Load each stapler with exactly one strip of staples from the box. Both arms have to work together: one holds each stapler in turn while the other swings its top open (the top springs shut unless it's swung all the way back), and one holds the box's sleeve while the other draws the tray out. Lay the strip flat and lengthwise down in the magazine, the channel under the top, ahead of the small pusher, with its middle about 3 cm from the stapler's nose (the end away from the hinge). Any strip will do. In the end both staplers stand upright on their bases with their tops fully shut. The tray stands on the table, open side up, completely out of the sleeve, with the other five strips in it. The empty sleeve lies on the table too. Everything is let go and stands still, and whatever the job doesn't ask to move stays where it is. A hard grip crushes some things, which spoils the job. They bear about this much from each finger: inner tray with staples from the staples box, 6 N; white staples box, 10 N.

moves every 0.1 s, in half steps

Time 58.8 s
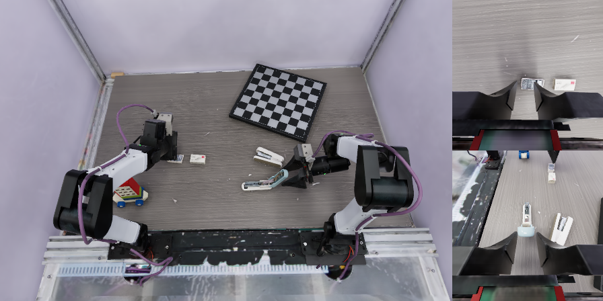C561 R537717340405530496496501600044 L439725373505576564600501491038

L499528488496506501500
L499526488496506501500
L499524488494506501500
L501524487494508501500
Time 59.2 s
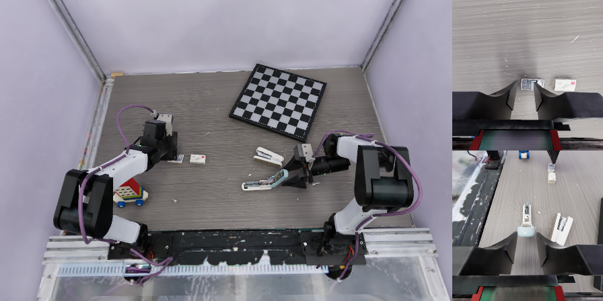C561 R537717340405530496496501600044 L439726373505576565600501491038

L501524485494508499500
L499522488496506499500
L500514492
hold
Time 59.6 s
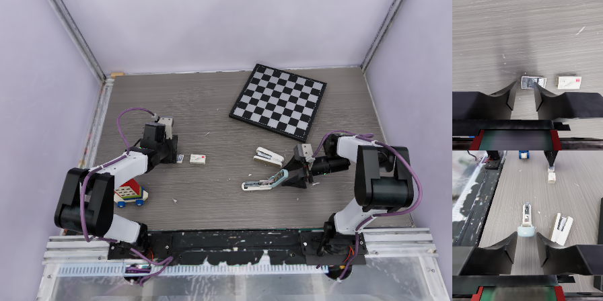C561 R537717340405530496496501600044 L439729372507578563599500488038

hold
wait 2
L500502498
L500504498
L500504498
